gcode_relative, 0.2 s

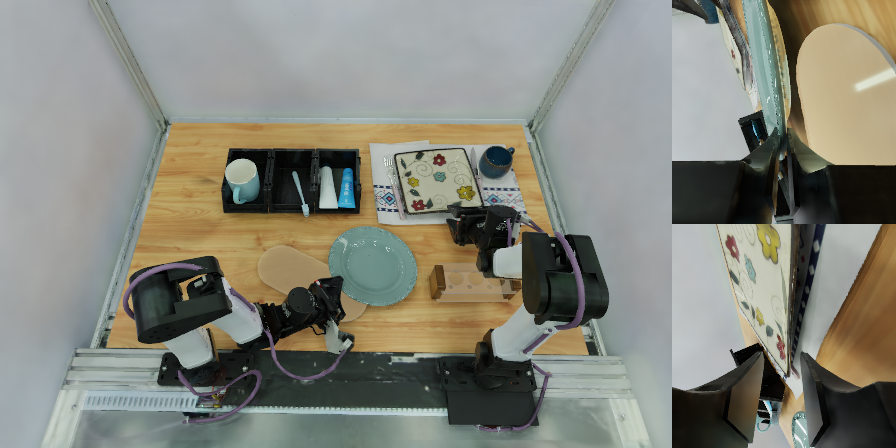R 384 -275 53, 85 7 -53, -52 -6 -85, 34. L 192 16 49, 50 -74 -45, -25 37 -89, 7. Camera -172 10 947, 51 2 -86, 2 -100 -1

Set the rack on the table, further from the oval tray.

T1 G91 G1 X0.4 Y0.0 Z-6.1 A0.0 B0.0 C0.0 S32.7
T2 G91 G1 X-1.0 Y-0.4 Z-1.0 A0.5 B0.3 C0.0 S0.0
